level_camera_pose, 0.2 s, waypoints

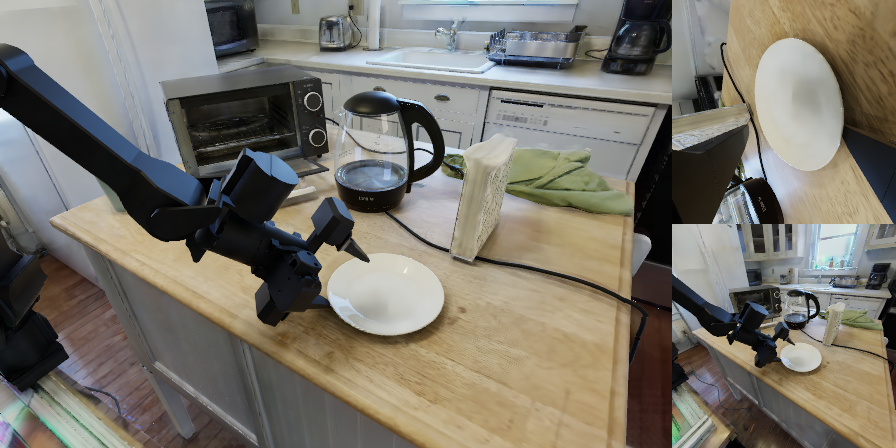R -2 357 401, 76 62 19, -60 78 -15, 86. Camera 408, -2 55 84, 100 3 0
R500589350576562519440578485086

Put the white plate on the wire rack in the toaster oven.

R501590350576562518440578485086
